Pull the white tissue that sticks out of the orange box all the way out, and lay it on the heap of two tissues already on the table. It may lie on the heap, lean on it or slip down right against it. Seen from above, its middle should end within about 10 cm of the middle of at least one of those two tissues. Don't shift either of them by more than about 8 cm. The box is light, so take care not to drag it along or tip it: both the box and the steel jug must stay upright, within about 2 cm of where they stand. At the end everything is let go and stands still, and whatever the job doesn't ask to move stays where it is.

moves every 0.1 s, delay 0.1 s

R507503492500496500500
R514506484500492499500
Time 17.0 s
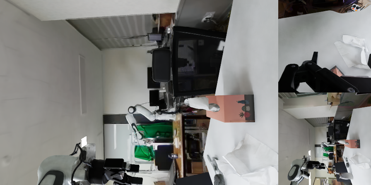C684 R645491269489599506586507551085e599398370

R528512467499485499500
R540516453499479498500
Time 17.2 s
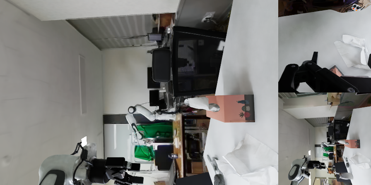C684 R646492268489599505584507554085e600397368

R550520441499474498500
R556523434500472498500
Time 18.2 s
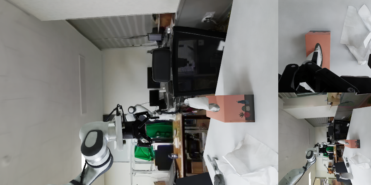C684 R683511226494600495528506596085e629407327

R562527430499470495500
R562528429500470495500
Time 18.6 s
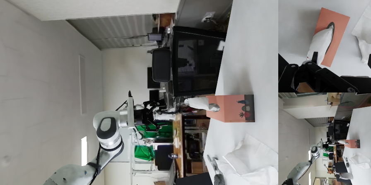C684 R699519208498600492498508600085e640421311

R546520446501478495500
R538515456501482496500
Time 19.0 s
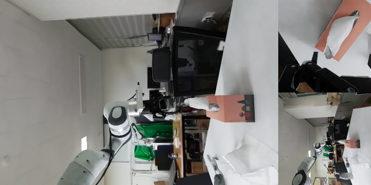C684 R711528195501600492476508597085e646440299

R510494490501497497500
R507492495501498497500
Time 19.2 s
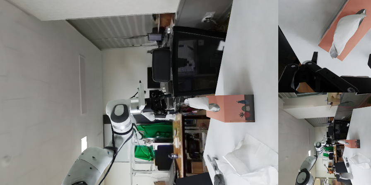C684 R713529192502600492474508596085e647445297

R505492498501498497500
R504493499502498497500
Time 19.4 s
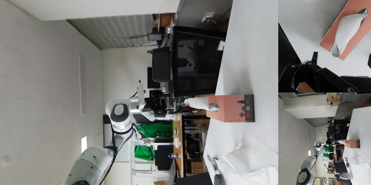C684 R713528191502600492474509596085e647446296

R503496500502498498500
R502498499
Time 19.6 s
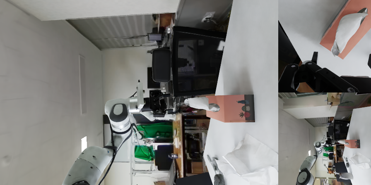C684 R714527191503600492473508596085e647446296

R502501499
R502503500
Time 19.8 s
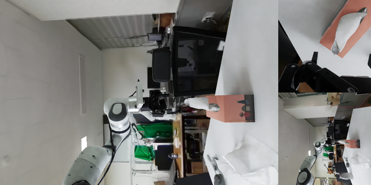C684 R714526191504600493472508596085e647447296

R502502501
hold
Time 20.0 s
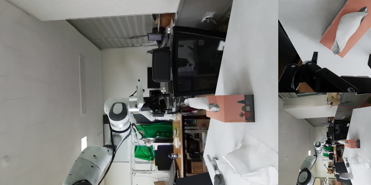C684 R714527191504600494472507596085e647447295

hold
hold
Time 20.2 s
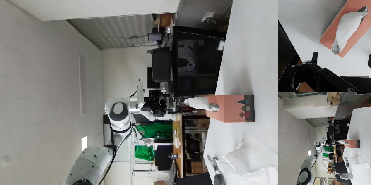C684 R715527191504600494472507596085e647448295

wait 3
R500512501
R500524501
R500539501
R501551500
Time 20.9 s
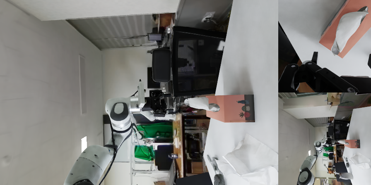C684 R714528191504600494472507596085e647448295

R501552500
R501549500
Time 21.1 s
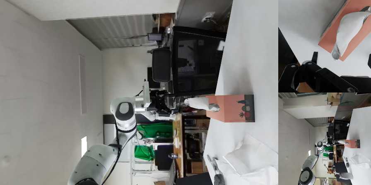C684 R715537191504600494472507596085e648451294

R501541500499500500460
R500535500498500500460
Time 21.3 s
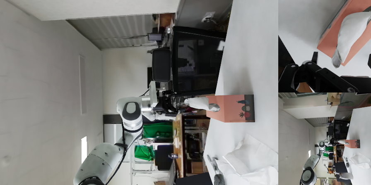C684 R715544191504600495472506596084e648454293

R500523500498500500460
R500512500498500500460
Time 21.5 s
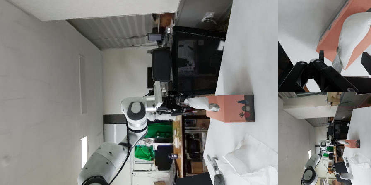C684 R715549191504600494472506596058e649456293

R500505501499500500460
R500501501499500500460
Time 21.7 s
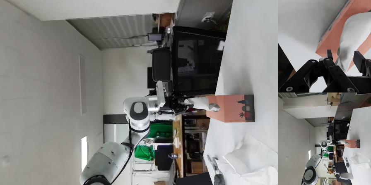C684 R715551191504600494472507596033e649457292

R500500501499500500475
R500500501499500500485
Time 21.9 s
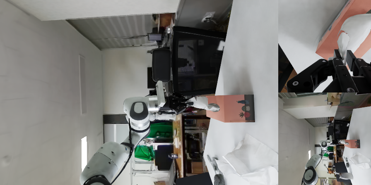C684 R715551191504600494472507596015e649457292

R500500501499500500487
R499501502499500500487
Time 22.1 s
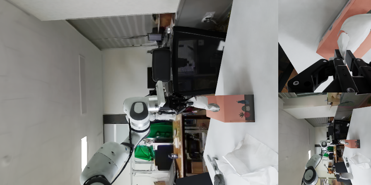C684 R715551191504600494472507596013e649457292

R499492503500500500488
R498482503
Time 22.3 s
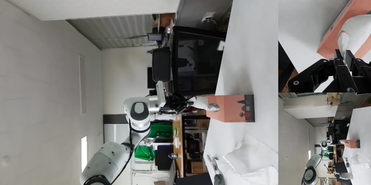C684 R715552191505600493472508596012e649457293

R498472503
R497465503
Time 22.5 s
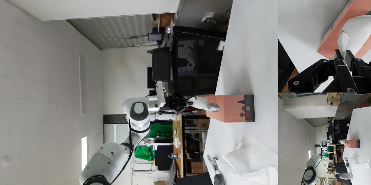C684 R716550190505600493472509596012e649456293

R496457505
R495452506
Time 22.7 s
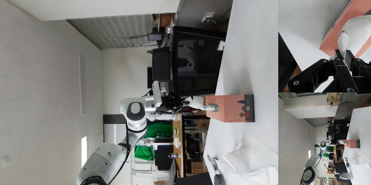C684 R716545190506600492472509596012e648454293

R495447506
R496444505
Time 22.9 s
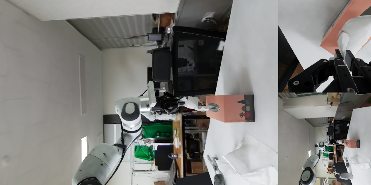C684 R716539190506600492472509596012e648451294

R496449504
R497455503
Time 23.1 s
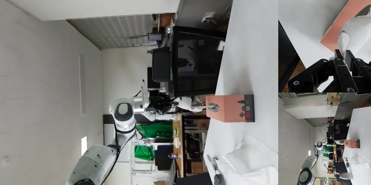C684 R715531191505600492472509596012e647448295

R497472501
R497486500
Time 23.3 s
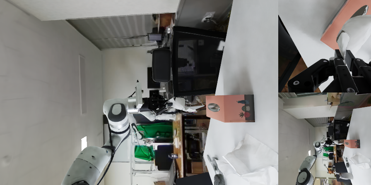C684 R715524192505600492472509596012e647446296

R498495499
R498499499
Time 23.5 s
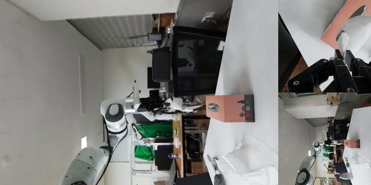C684 R715522192505600492472509596012e647445296

R498499499
R498499499
